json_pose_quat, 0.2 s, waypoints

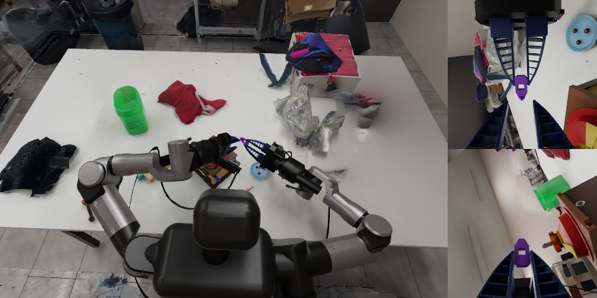R 451 -97 216, 53 84 10, -37 33 -87, 20. L 431 -47 244, 60 -63 -49, -37 33 -87, 31. Camera -130 -32 1051, 55 3 -83, 5 -100 0
{"right": {"position": [0.451, -0.097, 0.216], "rotation": [0.743, -0.577, 0.340, -0.017], "gripper": 0.020}, "left": {"position": [0.431, -0.047, 0.244], "rotation": [0.178, -0.338, 0.796, -0.470], "gripper": 0.031}}

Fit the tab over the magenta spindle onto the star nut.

{"right": {"rotation": [0.743, -0.576, 0.340, -0.017], "gripper": 0.000}, "left": {"position": [0.431, -0.045, 0.245], "rotation": [0.180, -0.339, 0.795, -0.469], "gripper": 0.032}}
